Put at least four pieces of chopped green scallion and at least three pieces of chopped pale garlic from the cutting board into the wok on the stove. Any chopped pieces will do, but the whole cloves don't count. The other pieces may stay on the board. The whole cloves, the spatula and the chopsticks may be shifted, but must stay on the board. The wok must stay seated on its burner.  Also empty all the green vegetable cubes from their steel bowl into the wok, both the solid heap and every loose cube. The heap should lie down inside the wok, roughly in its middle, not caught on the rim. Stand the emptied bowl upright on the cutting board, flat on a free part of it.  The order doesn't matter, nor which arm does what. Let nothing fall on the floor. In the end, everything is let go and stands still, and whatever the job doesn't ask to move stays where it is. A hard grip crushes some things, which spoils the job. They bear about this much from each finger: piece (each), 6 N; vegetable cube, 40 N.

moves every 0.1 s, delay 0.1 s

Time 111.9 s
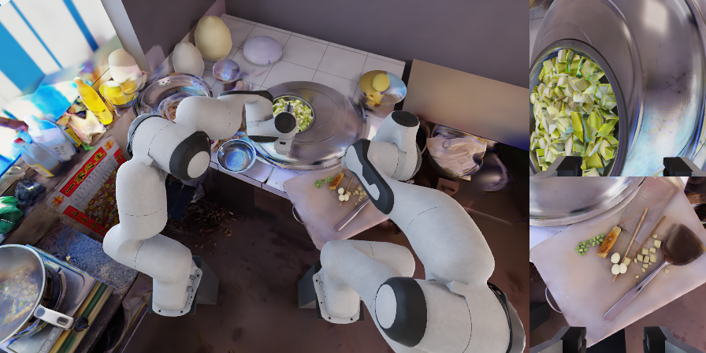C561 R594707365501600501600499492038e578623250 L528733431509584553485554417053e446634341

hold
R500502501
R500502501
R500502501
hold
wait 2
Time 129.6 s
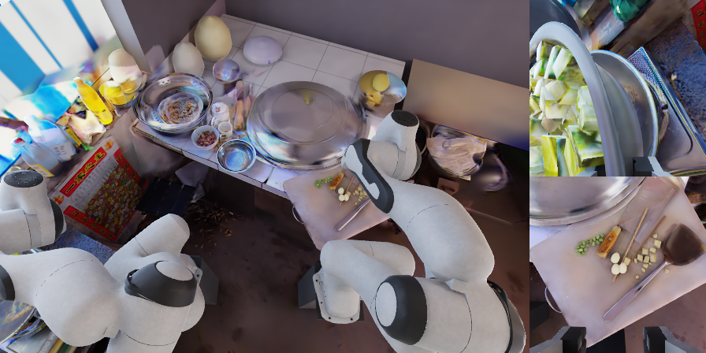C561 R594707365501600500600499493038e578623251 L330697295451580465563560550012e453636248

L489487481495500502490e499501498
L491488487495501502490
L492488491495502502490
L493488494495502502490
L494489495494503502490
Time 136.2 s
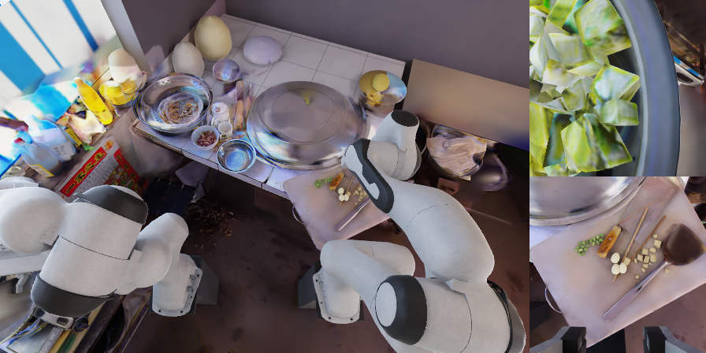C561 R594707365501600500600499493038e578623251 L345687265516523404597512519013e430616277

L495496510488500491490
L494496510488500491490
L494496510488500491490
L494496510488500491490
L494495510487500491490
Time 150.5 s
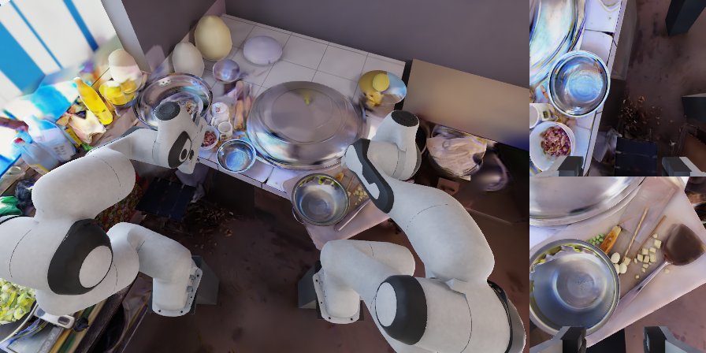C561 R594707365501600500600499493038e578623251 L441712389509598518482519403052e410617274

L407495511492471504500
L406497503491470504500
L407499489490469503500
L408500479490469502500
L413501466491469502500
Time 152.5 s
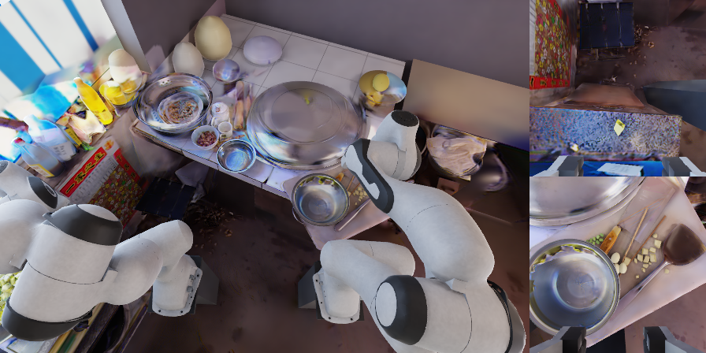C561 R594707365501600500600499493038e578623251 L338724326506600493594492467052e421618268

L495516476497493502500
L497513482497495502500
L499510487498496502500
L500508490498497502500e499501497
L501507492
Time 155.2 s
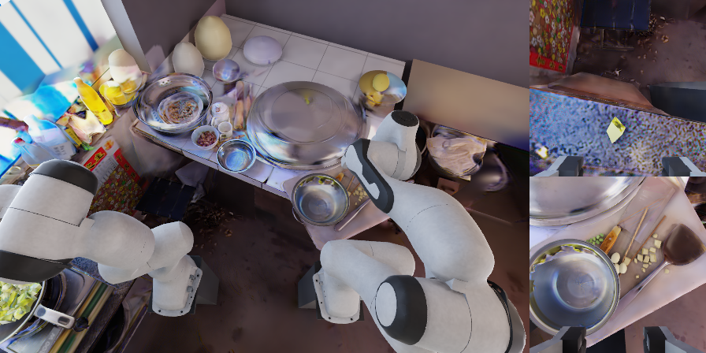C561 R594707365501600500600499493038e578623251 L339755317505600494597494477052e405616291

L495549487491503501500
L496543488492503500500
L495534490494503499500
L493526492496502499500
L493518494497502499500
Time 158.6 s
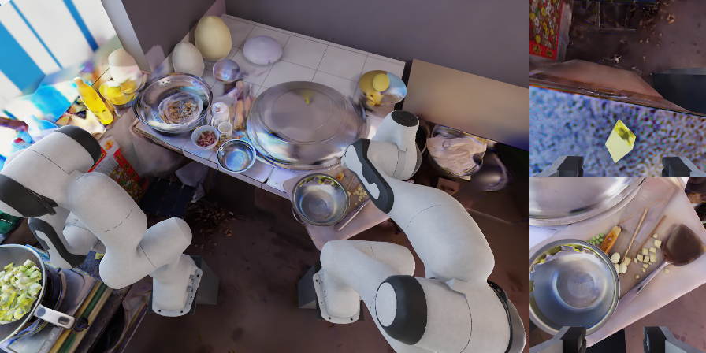C561 R594707365501600500600499493038e578623251 L338773314503599486597493475052e390625320

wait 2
L500503499500500501495
L500505499501500501495
L500513497501500502500
L501520496501500503500
L501525495501500503500
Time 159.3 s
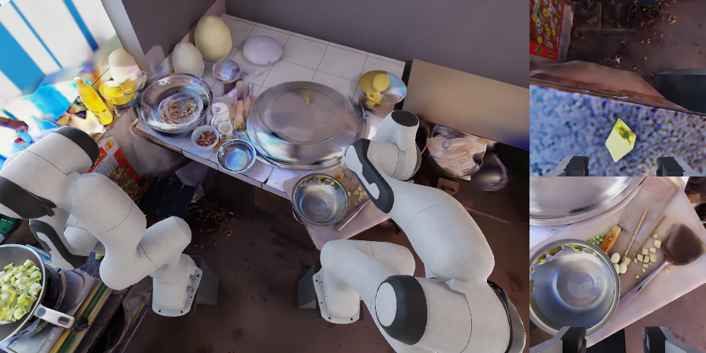C561 R594707365501600500600499493038e578623251 L338774313502599487597495475045e388625319

L502529495500500503500
L501528496
L501527498
L500524500
L498522502
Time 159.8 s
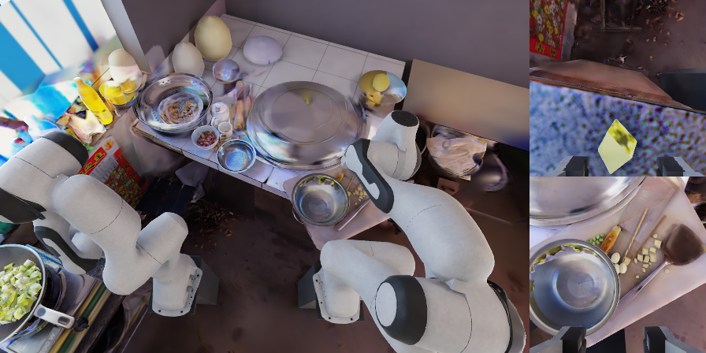C561 R594707365501600500600499493038e578623251 L339780311499599488597499475045e381629318

L497519503
L496516503
L496514503
L496512503
L496511504499500500484
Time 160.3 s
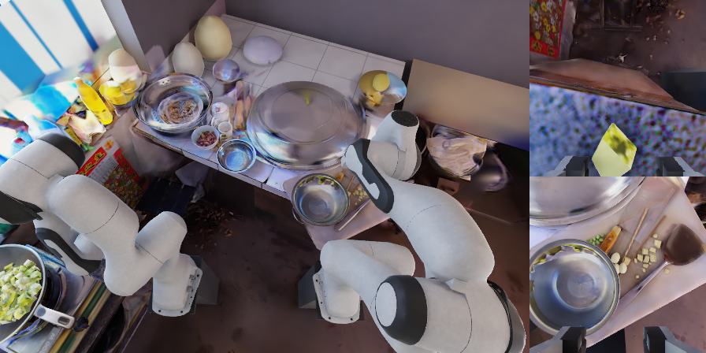C561 R594707365501600500600499493038e578623251 L339783310499599488597498475045e378631319

L496511504499500500484
L497511504499500500493
L497510504
L497510503
L497510503
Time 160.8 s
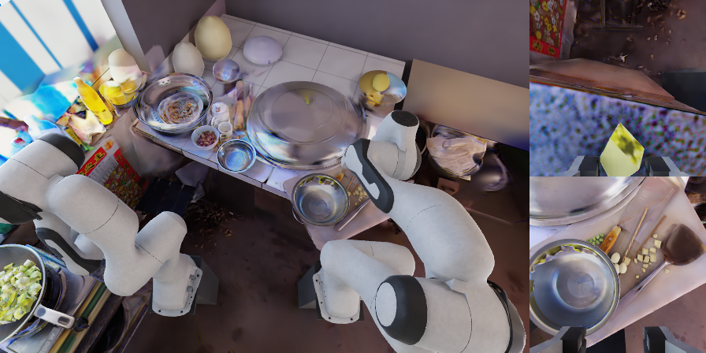C561 R594707365501600500600499493038e578623251 L339783310498599488597499475030e378632319

L497510503
L497510503
L497510503
L497510503
L497510503
L497510503
L497510503
L497510503
L497510503
L497510503
L497510503
L497510503
L498506503
L499501503
L500500502499500499521
L501498502499500499521
L501498501499500499513
L502499501
hold
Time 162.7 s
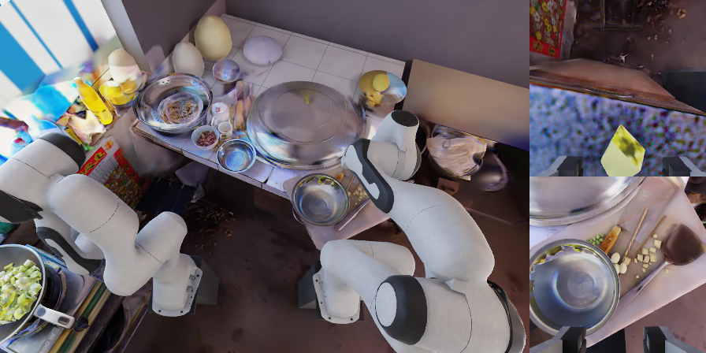C561 R594707365501600500600499493038e578623251 L339783311498599488597499475051e378632320

L502500500
L502502500
L502504500
L502506501
L502508501
L501508501
L500508501
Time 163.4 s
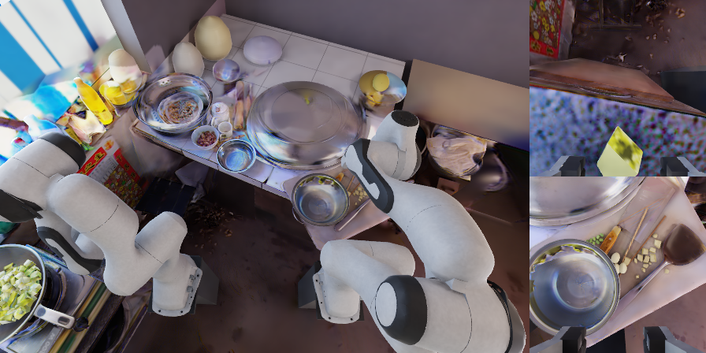C561 R594707365501600500600499493038e578623251 L340784311498599488597498474049e377632320

L499506501
L499505501
L499504501
L499503501
L499502501
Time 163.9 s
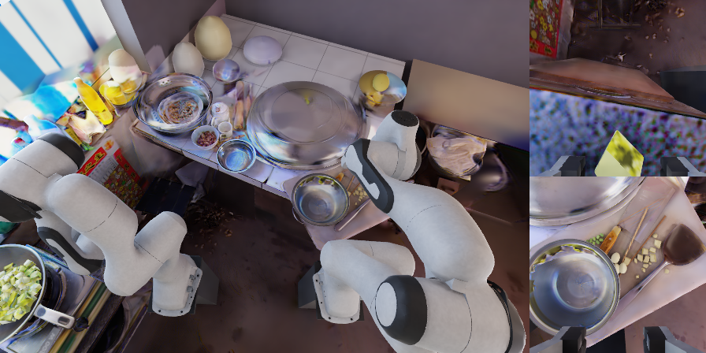C561 R594707365501600500600499493038e578623251 L340785311499599487597498474049e376633320

L499502501
L500502502
L500502501
hold
hold
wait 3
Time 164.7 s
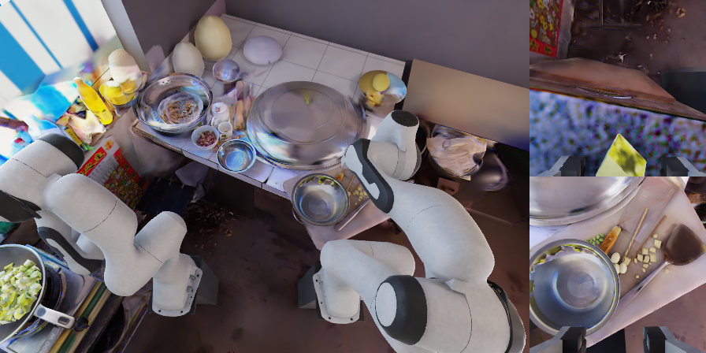C561 R594707365501600500600499493038e578623251 L340786311499599487597498475049e375634321

L500499500500500500480
L500499500500500500480
L500499500500500500493
hold
hold
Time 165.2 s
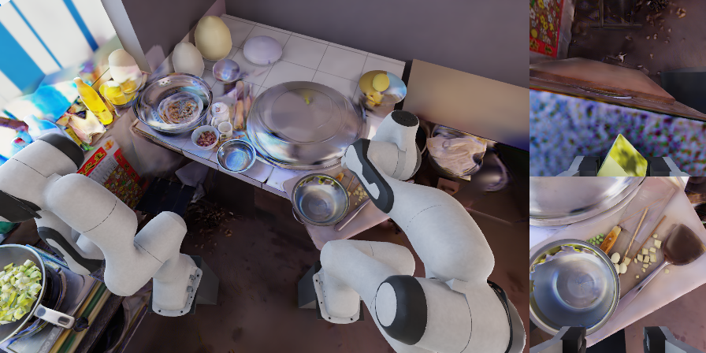C561 R594707365501600500600499493038e578623251 L340786311499599487597498475030e376634321

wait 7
L500495501
L500492501
L500481502
L500472504500500499500
L502464506
L505459508501500497500
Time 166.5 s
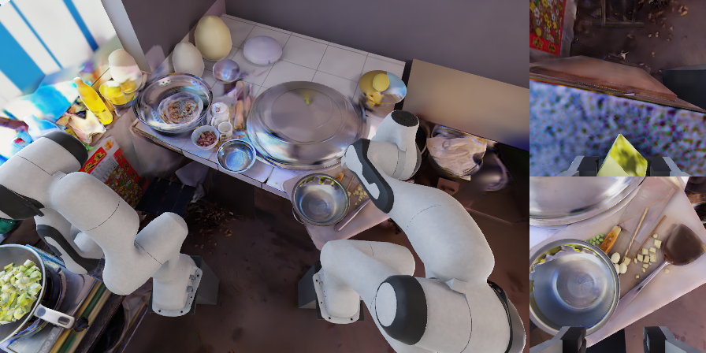C561 R594707365501600500600499493038e578623251 L337782311498599486597499475031e379632321

L509457508501500496500
L511457507502500496500
L512458506502499496500
L513459506502499496500
L513455506503497496500
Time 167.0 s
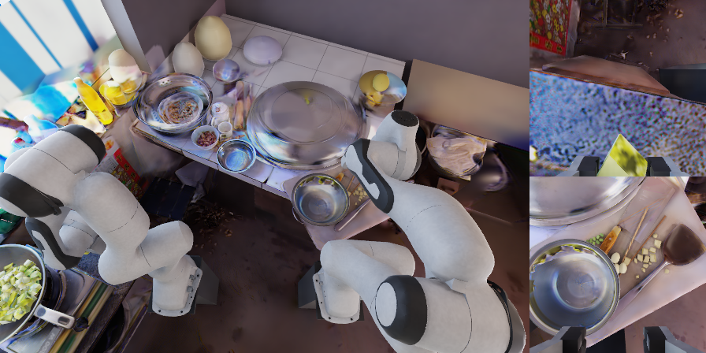C561 R594707365501600500600499493038e578623251 L335768312498599484597497475031e395622316

L514451507504495496500
L514444507506492497500e536492347
L510434507507489498500e544504345
L503424506509488500500e552514358
L499419504509488501500
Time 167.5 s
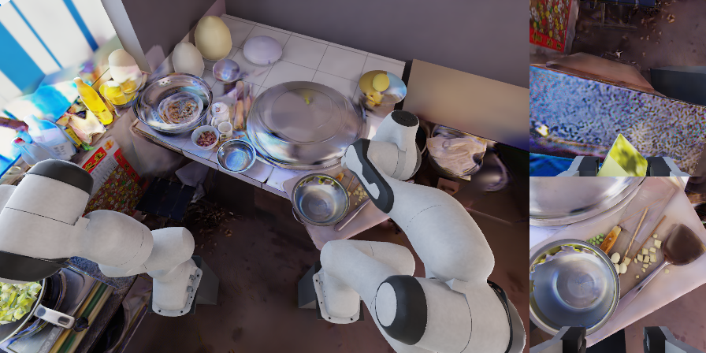C561 R594707365501600500600499493038e578623251 L337751314503598481598494482031e405617286

L500421503507489501500
L501424501505490501500
L501428497503488501500
L500431494503486501500
L497434484502479501500
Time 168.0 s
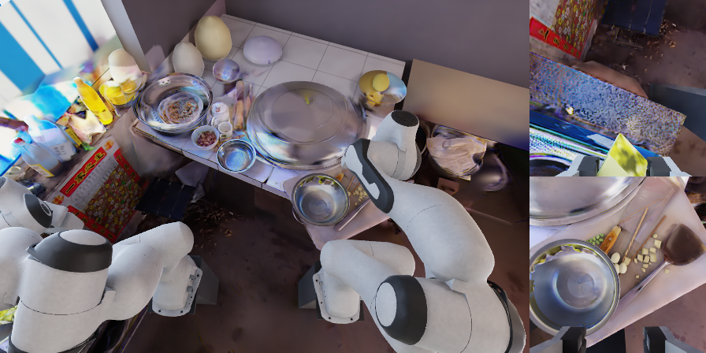C561 R594707365501600500600499493038e578623251 L335724315503599489600497497031e421623257

L494437476502474501500
L488441461502464501500
L483444448502456502500
L477452435502448502500
L475458428502443502500
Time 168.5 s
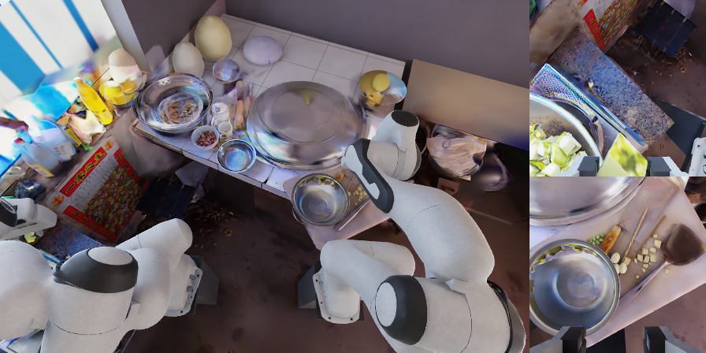C561 R594707365501600500600499493038e578623251 L329702304502600494593500538031e432626252

L474464425502441502500
L472468425502440501500
L473474433501446500500
L475478441501452499500
L480484456500462498500
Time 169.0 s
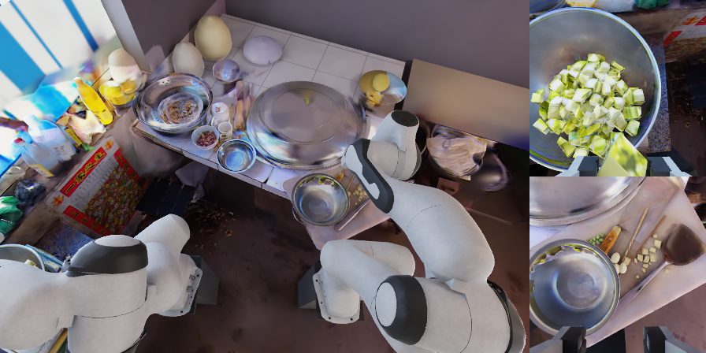C561 R594707365501600500600499493038e578623251 L319688277498600500543500590031e438625256

L484488466499470498500
L488492476499479497500
L492495483499485497500
L495498488499490497500
L498499490500493497500
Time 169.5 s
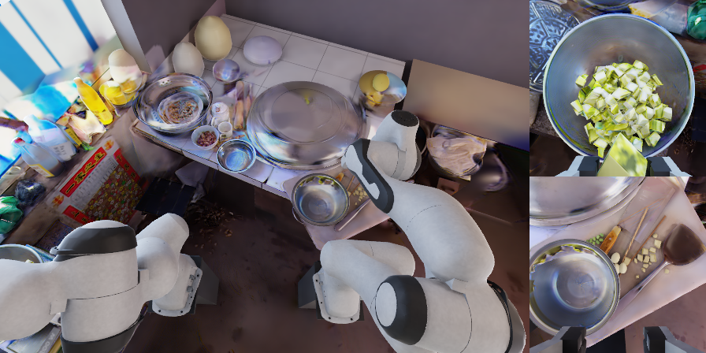C561 R594707365501600500600499493038e578623251 L314683266498600500512500599031e435622261

L500500493500496498500
L501500494500498498500
L502500495
L502500496
L502500496
L502500496
L502500496
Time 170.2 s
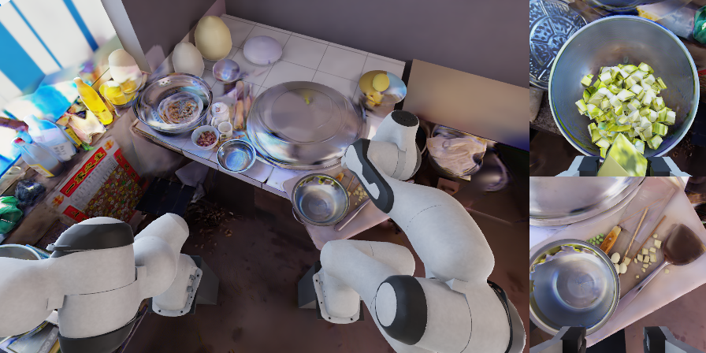C561 R594707365501600500600499493038e578623251 L313683265498600500508500600031e434621262

L501500497
hold
hold
hold
hold
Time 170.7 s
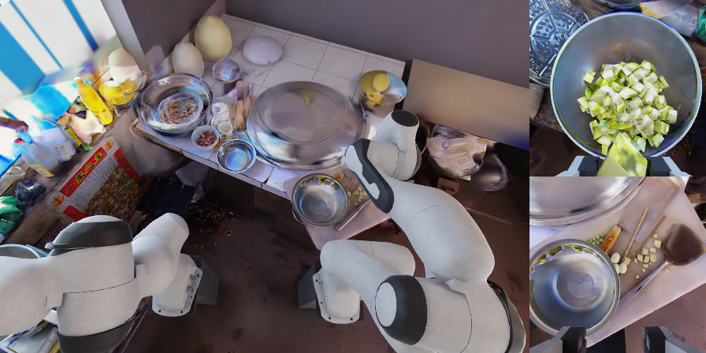C561 R594707365501600500600499493038e578623251 L313683264499600500507500600031e433621263

hold
hold
hold
L496504501
L493508501500499501500
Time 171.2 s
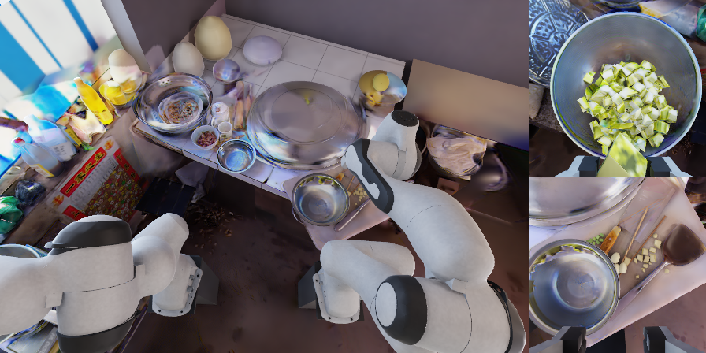C561 R594707365501600500600499493038e578623251 L313683264500600500508500600031e433620263

L481518503500499504500
L469527505500498507500
L459537508500498509500
L454545509500498509500
L452548510500498510500
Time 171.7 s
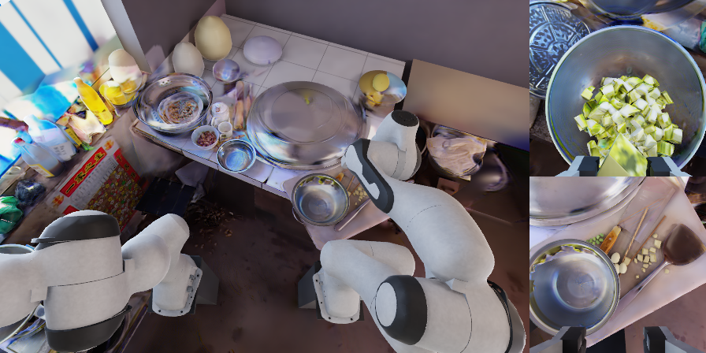C561 R594707365501600500600499493038e578623251 L305689264494600501505499600031e427619266

L451549509499497510500
L452548508498497510500
L452548507498497510500
L457547506497498508500
L462545502495498507500
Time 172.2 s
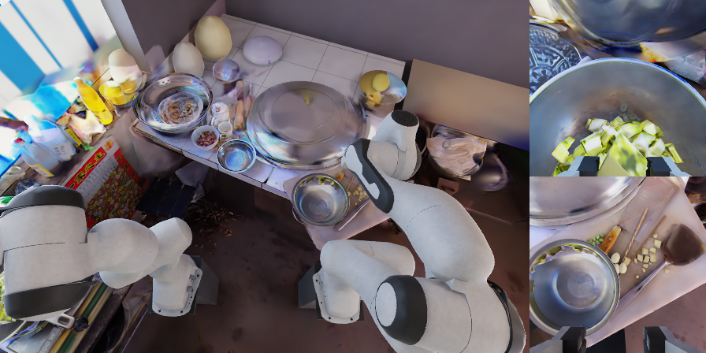C561 R594707365501600500600499493038e578623251 L288706268482598506502494600031e409617279

L468543498491498505500
L472543495489498504500
L478545494491499501500
L483545493493499500500
L487539493496499500500
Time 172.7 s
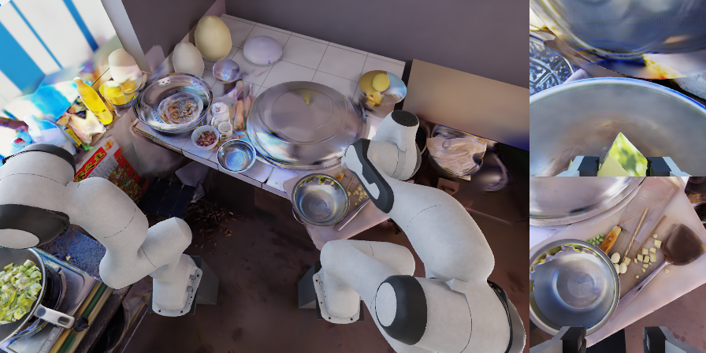C561 R594707365501600500600499493038e578623251 L279721270476597503501497600031e391621304

L489532494497499501500
L491523496
L492517498
L494511499
L495508499
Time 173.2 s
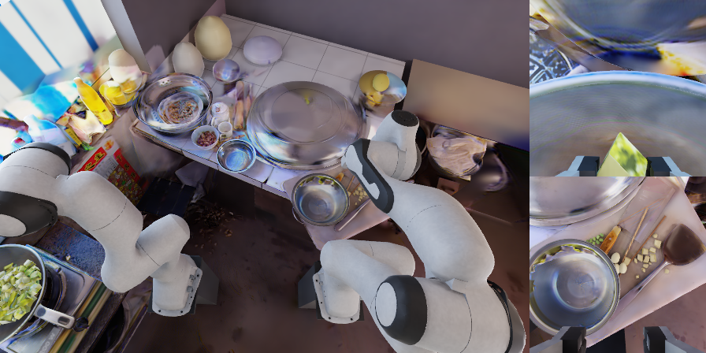C561 R594707365501600500600499493038e578623251 L276731269477597501501499600031e382626310

L497505499
L497504499
L498503500
L498503500
L498503500
L498503500
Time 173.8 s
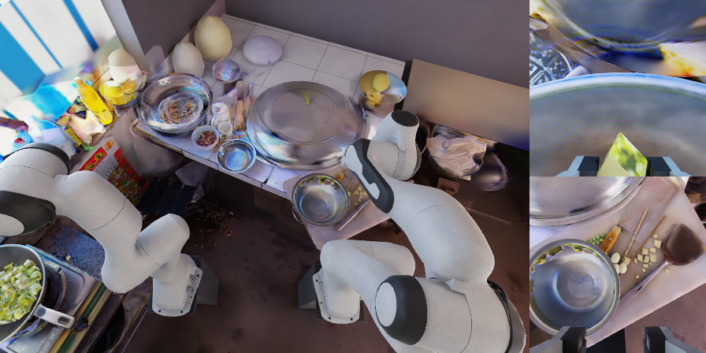C561 R594707365501600500600499493038e578623251 L275732268476597501501499600031e381627311

L499503500
L500502500
hold
hold
hold
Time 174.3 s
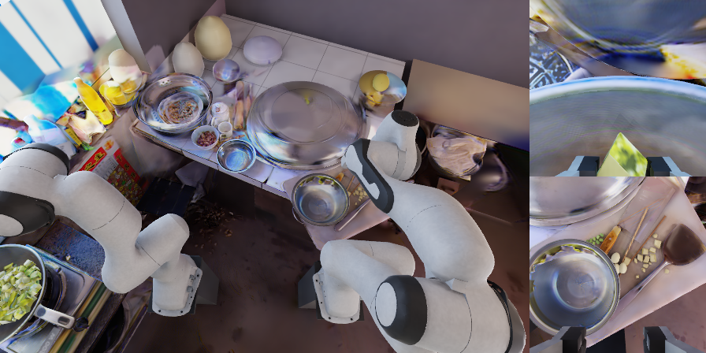C561 R594707365501600500600499493038e578623251 L274732268475597500501500600031e380627311

hold
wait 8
L501499501500500500518
L501499501500500500518
L501499501500500500511
hold
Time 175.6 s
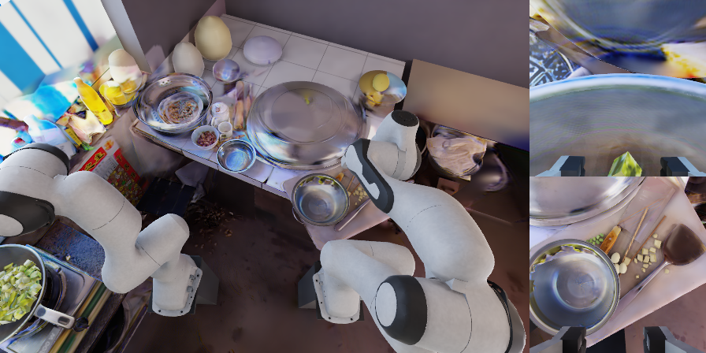C561 R594707365501600500600499493038e578623251 L275733268475597500501500600050e380627311

hold
hold
hold
hold
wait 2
L502494500
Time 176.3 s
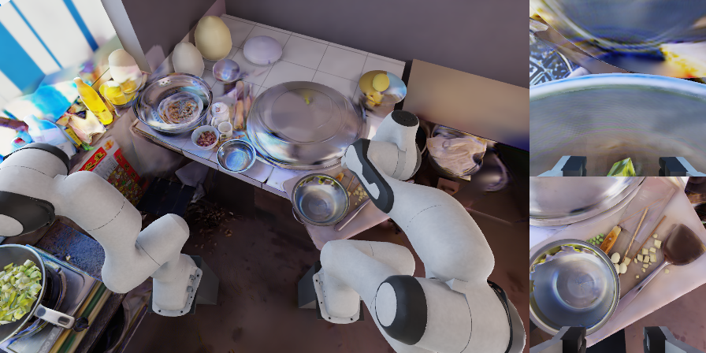C561 R594707365501600500600499493038e578623251 L275733269475597500501500600048e380627311

L503489499
L507475499
L510462499
L519447500501500498500
L527437501503501497500
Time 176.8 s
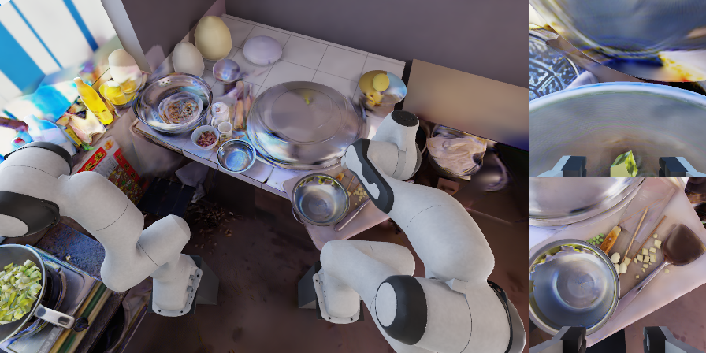C561 R594707365501600500600499493038e578623251 L276725268475597497500503600048e386624308

L533445503505501495500
L536458502507501496500
L546462501509501495500
L555458499509501494531e578504395
L561446496508501495531e583511416
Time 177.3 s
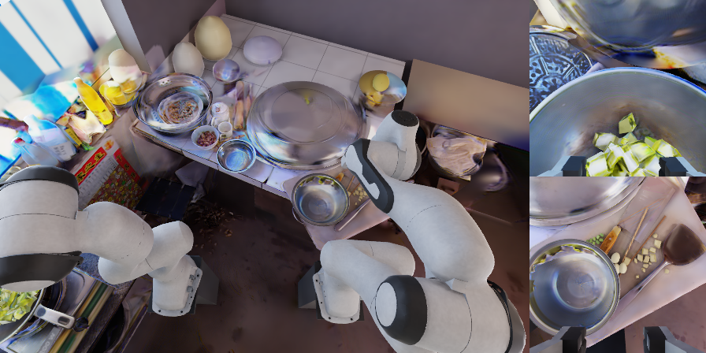C561 R594707365501600500600499493038e578623251 L287709268482598494501506600054e406617284

L563439491506501495518
L566440489503501494500
L567444489501500493500
L567448489500500492500
L561455490499500492500
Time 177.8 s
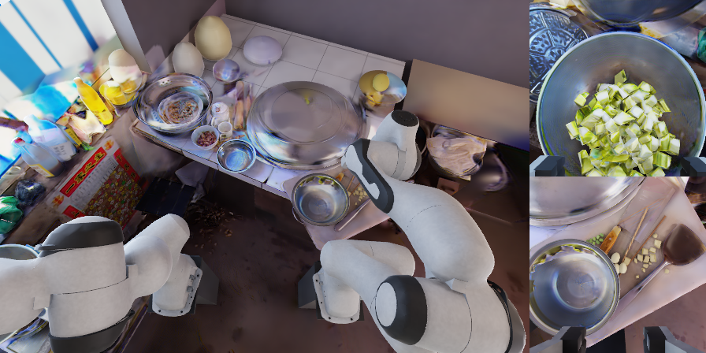C561 R594707365501600500600499493038e578623251 L308689266490600501504499600076e432621262

L554462490499500493500
L543471490498499494500
L534478491498499495500
L525485492497498495500
L519489492497498496500
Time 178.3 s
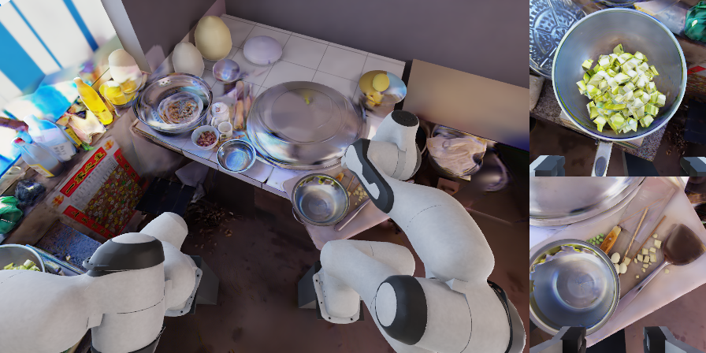C561 R594707365501600500600499493038e578623251 L324676265496600503505498600076e446626257

L514493492497498496500
L511494492497498496500
L509496492497498497500
L507496492497498497500
L506496492497498497500
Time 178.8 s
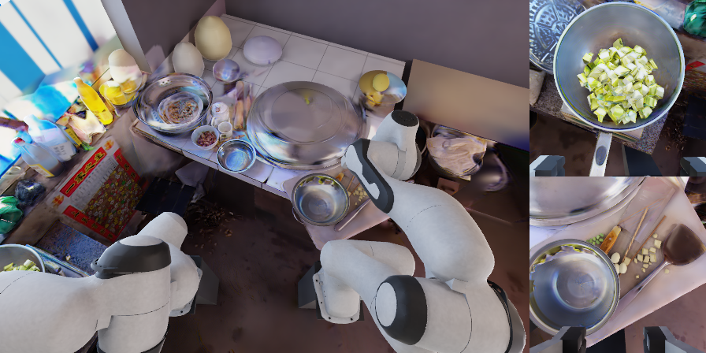C561 R594707365501600500600499493038e578623251 L327674265497600502506498600076e448628257

L506496492497498497500
L506496492497498497500
L504496493498498498500
L502496495
L500497497
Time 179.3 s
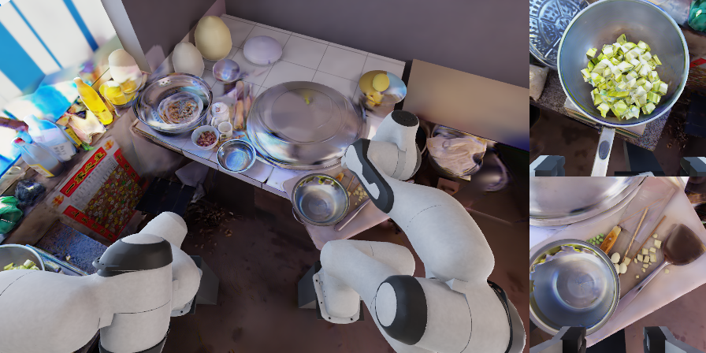C561 R594707365501600500600499493038e578623251 L329674264499600501504499600076e449627257

L499498499
hold
hold
L498501500
hold
hold
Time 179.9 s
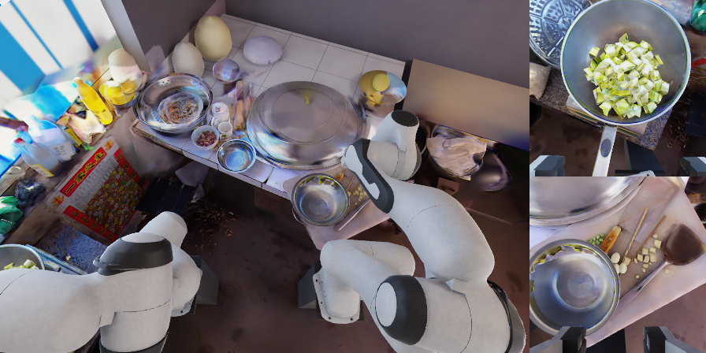C561 R594707365501600500600499493038e578623251 L329673263500600500504500600076e449627258

hold
hold
hold
hold
hold
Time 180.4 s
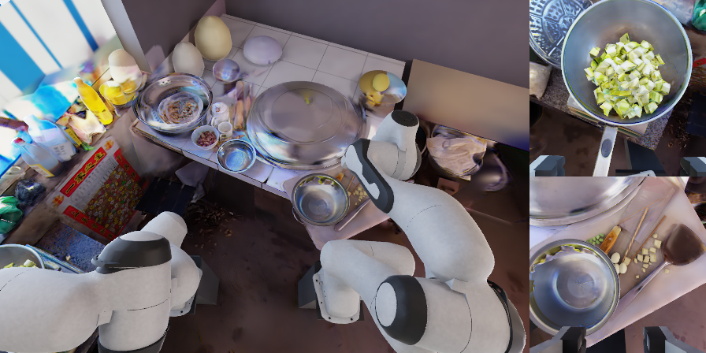C561 R594707365501600500600499493038e578623251 L329673263500600500503500600076e448627258

hold
hold
hold
hold
hold
